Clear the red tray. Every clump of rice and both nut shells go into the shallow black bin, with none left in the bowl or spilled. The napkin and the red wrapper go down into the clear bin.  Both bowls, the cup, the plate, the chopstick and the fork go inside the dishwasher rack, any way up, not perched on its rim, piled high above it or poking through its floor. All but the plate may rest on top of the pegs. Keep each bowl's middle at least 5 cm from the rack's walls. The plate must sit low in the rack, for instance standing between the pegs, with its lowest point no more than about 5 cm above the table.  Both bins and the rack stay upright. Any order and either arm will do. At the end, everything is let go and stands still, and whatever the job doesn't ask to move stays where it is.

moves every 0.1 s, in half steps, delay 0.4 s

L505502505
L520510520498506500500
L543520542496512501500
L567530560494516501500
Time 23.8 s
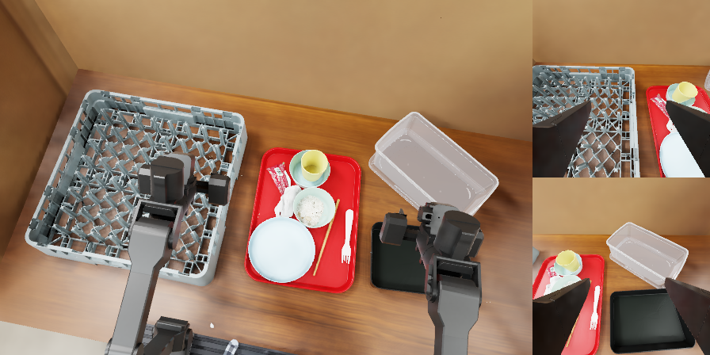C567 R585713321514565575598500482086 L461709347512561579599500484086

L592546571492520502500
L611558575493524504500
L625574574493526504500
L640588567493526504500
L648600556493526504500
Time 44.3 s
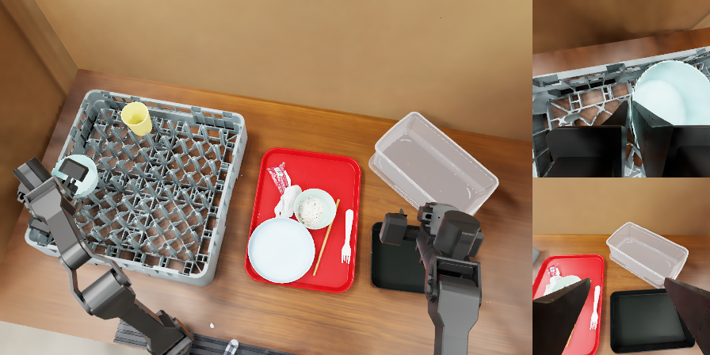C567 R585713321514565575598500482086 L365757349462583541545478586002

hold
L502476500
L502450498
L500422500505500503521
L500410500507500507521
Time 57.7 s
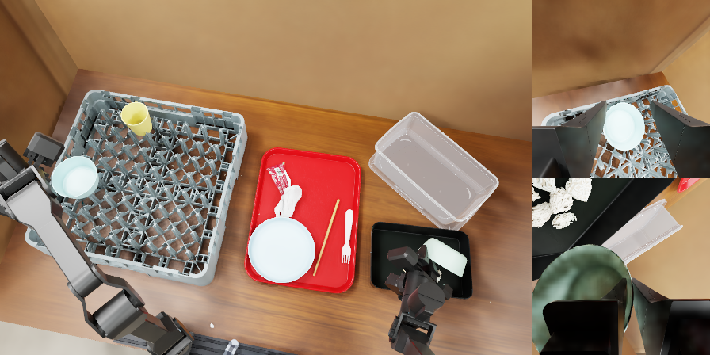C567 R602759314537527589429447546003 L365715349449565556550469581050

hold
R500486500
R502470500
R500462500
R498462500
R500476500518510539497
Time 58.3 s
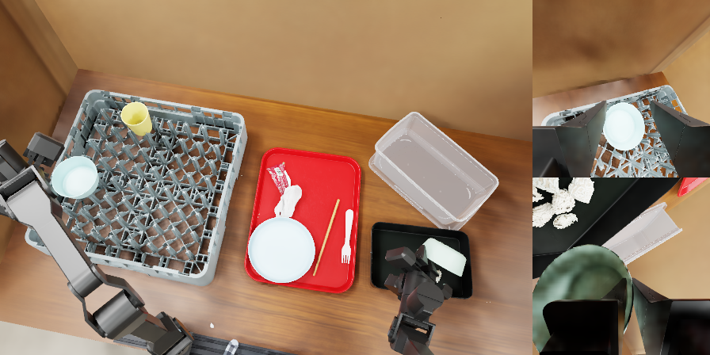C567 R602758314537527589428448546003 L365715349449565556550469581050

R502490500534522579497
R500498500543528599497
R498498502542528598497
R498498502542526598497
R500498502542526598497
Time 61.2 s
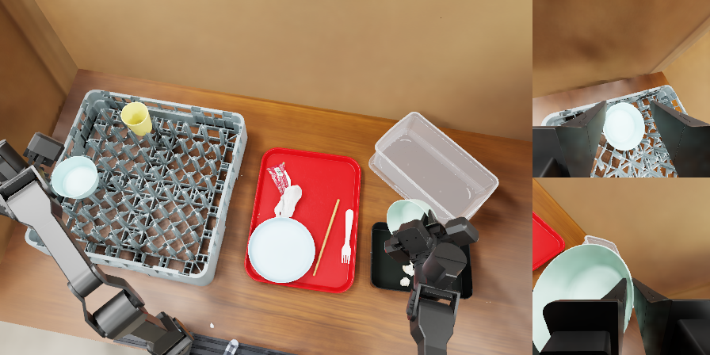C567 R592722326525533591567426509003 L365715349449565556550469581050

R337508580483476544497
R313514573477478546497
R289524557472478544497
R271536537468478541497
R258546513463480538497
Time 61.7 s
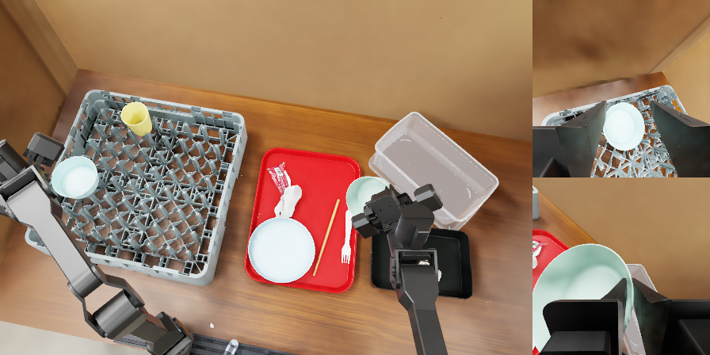C567 R567722343501544590582448524003 L365715349449565556550469581050

R259554488462482532497
R264560462461484528497
R280564441462488522497
R305562423465490517497
R335558419470492512497
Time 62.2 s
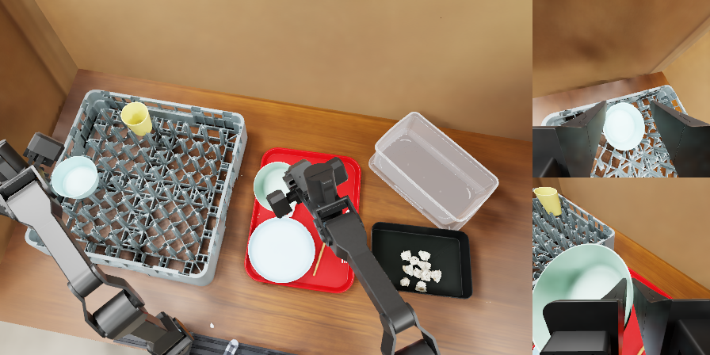C567 R512731353468561573587488548003 L365715349449565556550469581050

R368552425475494509497
R406540440482496504497
R447524462488498502497
R481508486
hold
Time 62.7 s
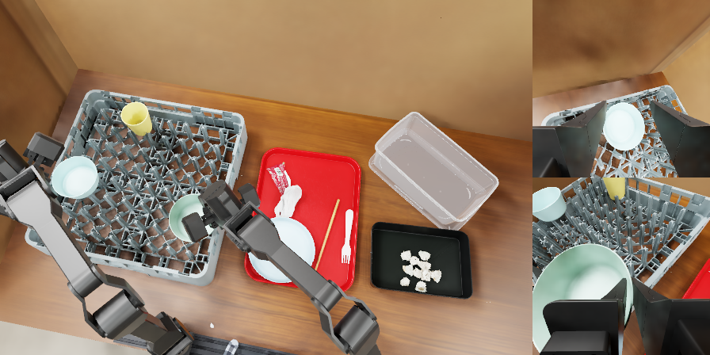C567 R463746336452573549582517554003 L365715349449565556550469581050

hold
hold
hold
hold
hold
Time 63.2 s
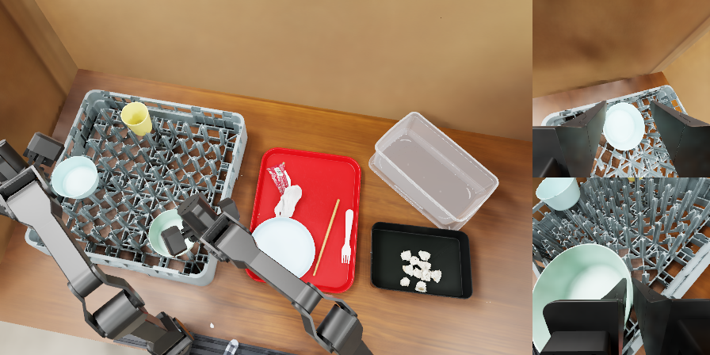C567 R453750330451575544581522554003 L365715349449565556550469581050

hold
R500512500
R500524502
R502526502
R503524504
R500522502
R500520500
R500518500
R500508500500500500525
R500504500500500500525
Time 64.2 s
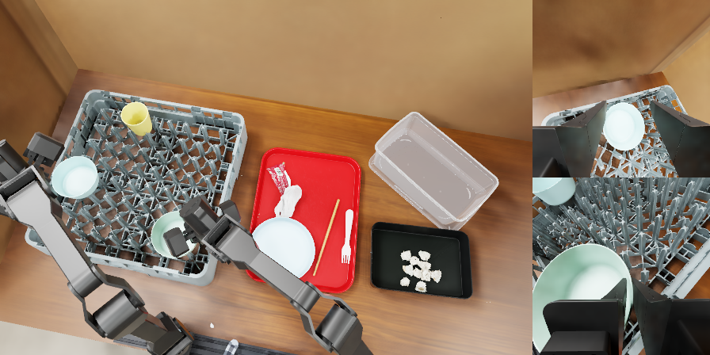C567 R453755330451575544581522554003 L365715349449565556550469581050

R500502500500500500520
hold
R502476500
R502456500
R512434508500504498540
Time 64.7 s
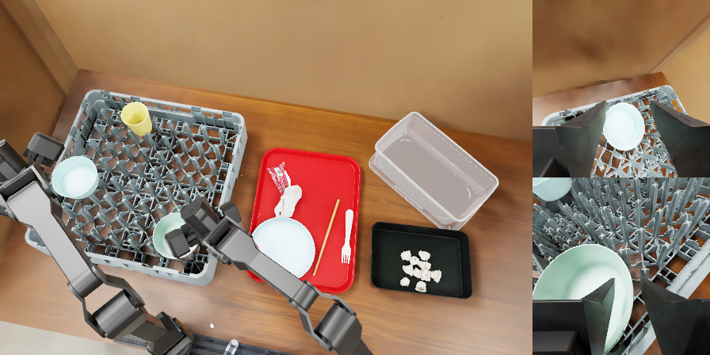C567 R453758330451575544581522554028 L365715349449565556550469581050

R521422514498508498540
R531436520495512497540
R533452520495512497522
R519478512497508496509
R507494505
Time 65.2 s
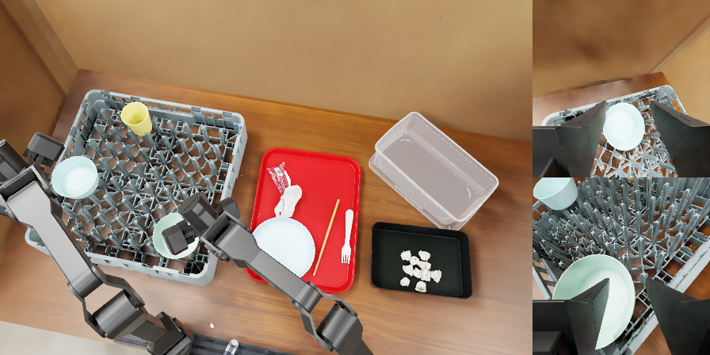C567 R454749330452576544582521553052 L365715349449565556550469581050

hold
hold
hold
hold
hold
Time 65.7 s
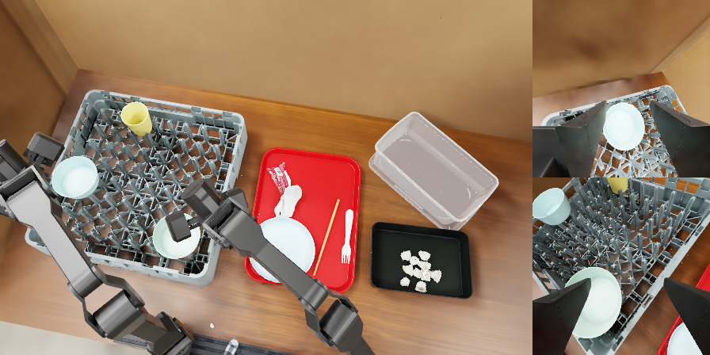C567 R459740334456578545586521547084 L365715349449565556550469581050

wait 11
R529522521495512495500
R610572567483542485500
R705624605468576474500
R766648603461594467500
R758630566465588468500
R679582527477560478500
R573530508490526492500
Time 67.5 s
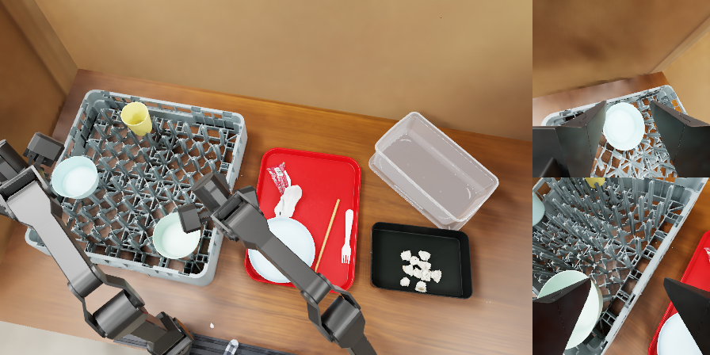C567 R472749342470584546594518529084 L365715349449565556550469581050

R510504500
R494498499
hold
hold
hold
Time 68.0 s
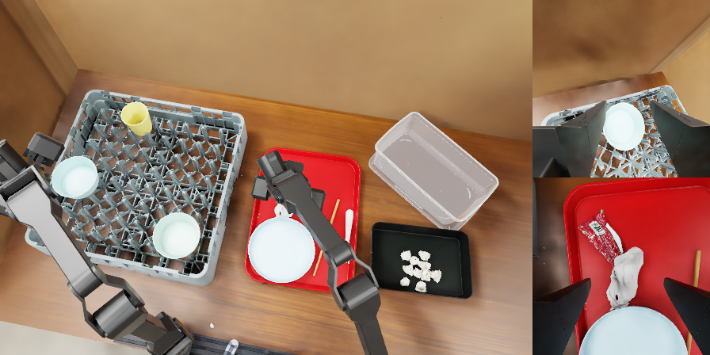C567 R516771353509594533597499475084 L365715349449565556550469581050

R502512502
R500524502
R500530502
R500520500
R500520502
R500524502
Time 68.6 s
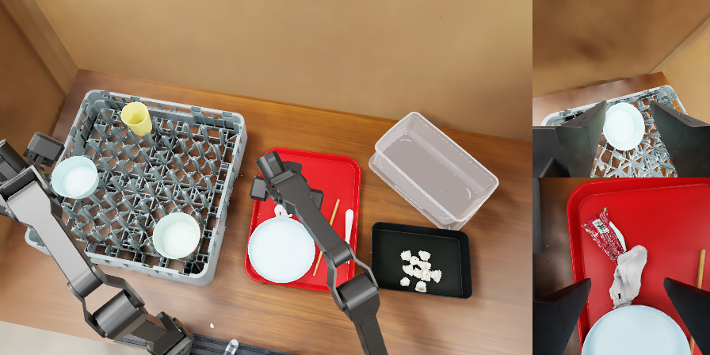C567 R516772353508594533597500475084 L365715349449565556550469581050

R498530502
R500522502
R500520502
R500524502
R498530502
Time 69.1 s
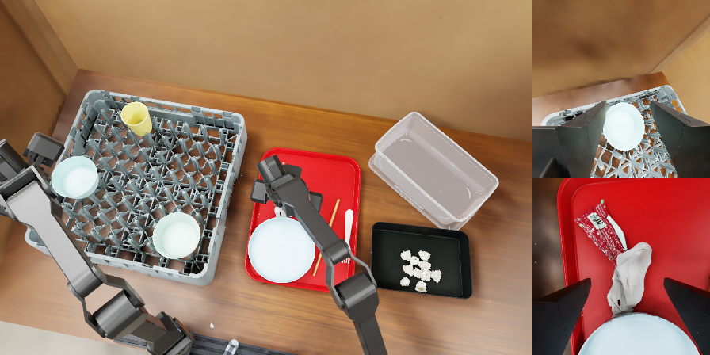C567 R516778354508594533597500475084 L365715349449565556550469581050

R500520502
R500516502
R500518502
R500516500500500500460
R500508500500500500460
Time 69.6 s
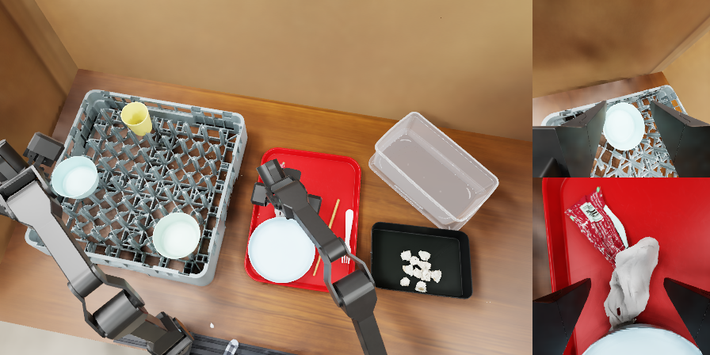C567 R516784354508594532597500475084 L365715349449565556550469581050

R500502500500500500460
R500500500500498500460
R500500500500500500479
R500500500500500500482
R500500500500500500483
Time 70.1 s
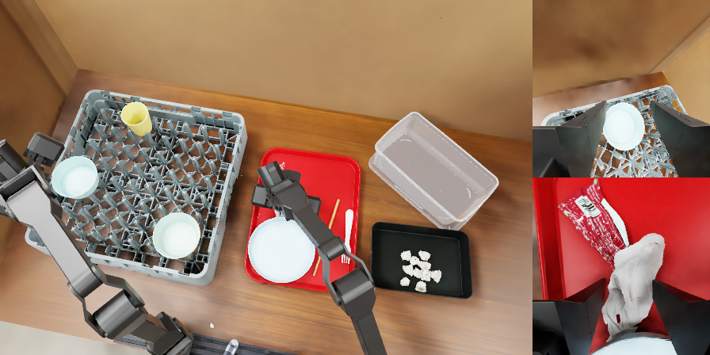C567 R516787354508594533597500475039 L365715349449565556550469581050

R500500500500500500483
R500478500500500500483
R502460498
R500442498
R500436500
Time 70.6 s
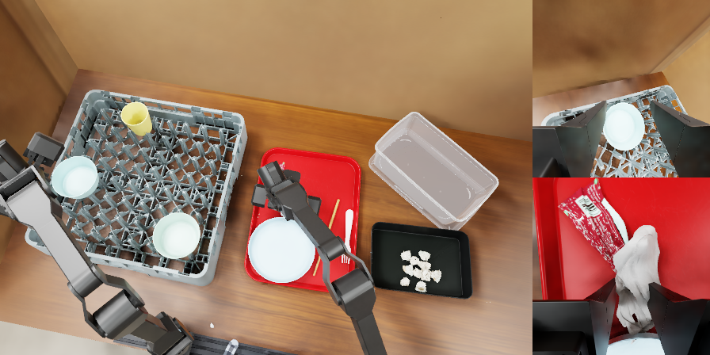C567 R516787354508594533597500476024 L365715349449565556550469581050

R500428498
R502418498
R502428498
R500442498
R500470500
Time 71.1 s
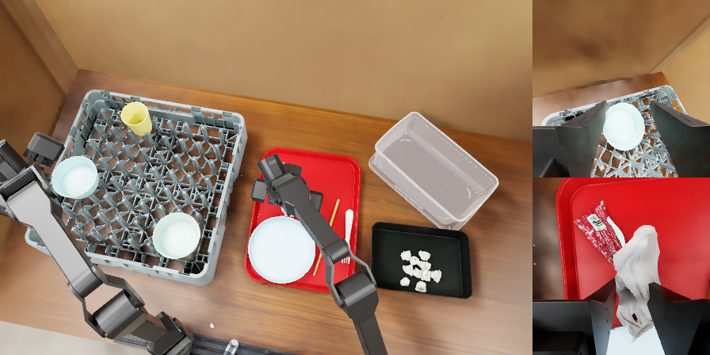C567 R516776354508594532597500476024 L365715349449565556550469581050

R500488500
hold
hold
hold
R512498508500502500490
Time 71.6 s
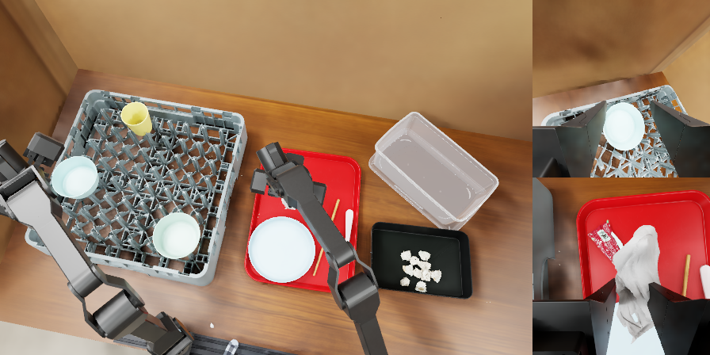C567 R516762354508594533597500476024 L365715349449565556550469581050

R548494527504508501490
R599490553509518502490
R651486569511526502490
R690478573513532502490
R723474565514536499490
R745472548516538499490
R754468526518538496490
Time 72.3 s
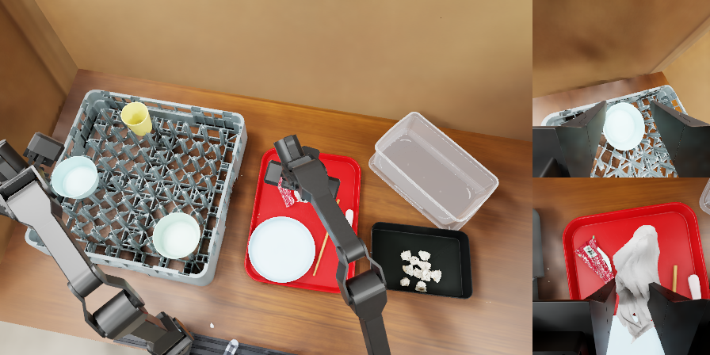C567 R529761361510593535595502468024 L365715349449565556550469581050

R752470504517538494490
R733472481515534493490
R696476468511528492490
R646480466507522494490
R585488477504514497490
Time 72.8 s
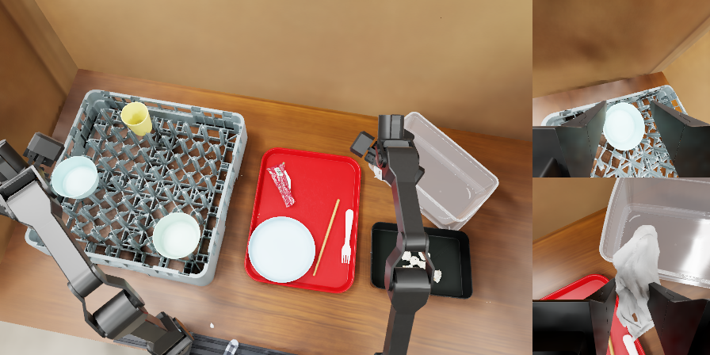C567 R588755373524588542580507440024 L365715349449565556550469581050

R533492491
hold
hold
hold
hold
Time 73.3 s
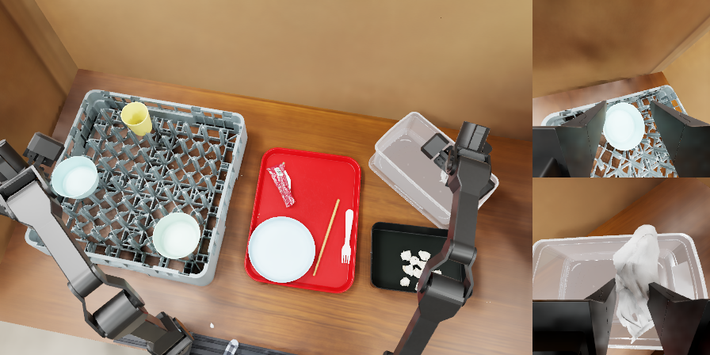C567 R626750367537583542566508425024 L365715349449565556550469581050

hold
R500512502
R505524503
R505530505498500500490
R503520504
R502520502
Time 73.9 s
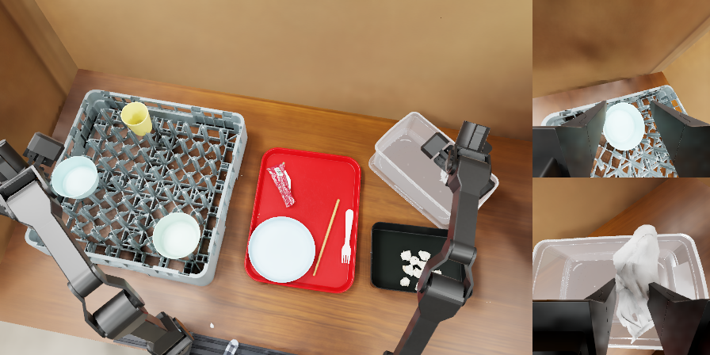C567 R626750368536583542566509426024 L365715349449565556550469581050

R505526503498500500490
R505530503496500501490
R503520504
R500520502496500501490
R500524502
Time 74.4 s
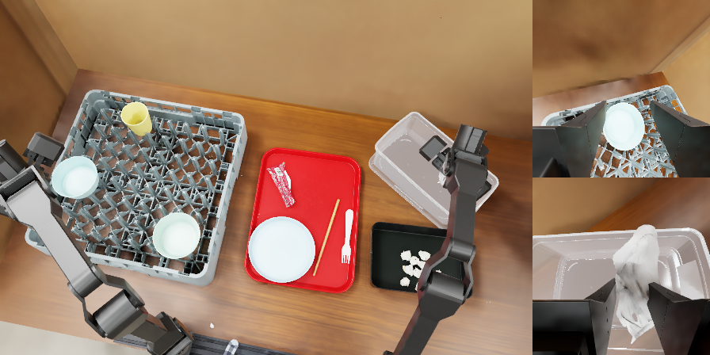C567 R627756368536584541566508426024 L365715349449565556550469581050

R500530502496500503490
R502522500
R500522500496500501490
R498524500494500501490
R498532500494500501490
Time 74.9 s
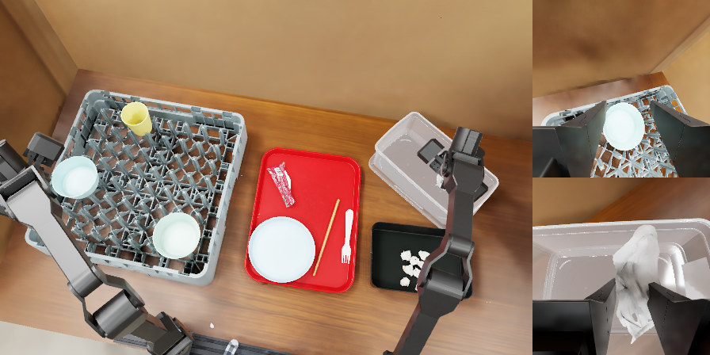C567 R627762369535585539566507425024 L365715349449565556550469581050

R500522500
R500522500496500501490
R500526500494500501490
R500530500
R500522502496500501490
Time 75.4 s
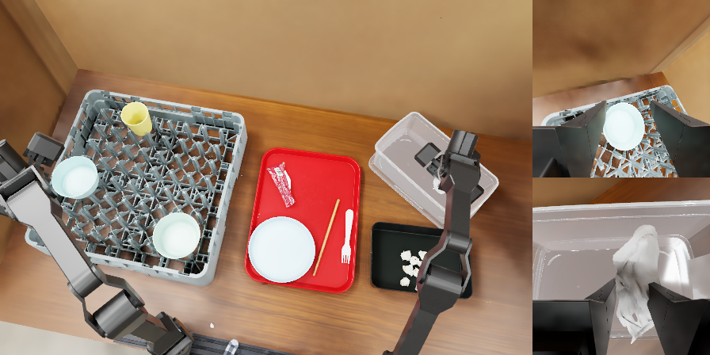C567 R628769368534587535566505425024 L365715349449565556550469581050

R500522500
R498526500496500503490
R500532500495500503490
R500522502
R500520500496500501490
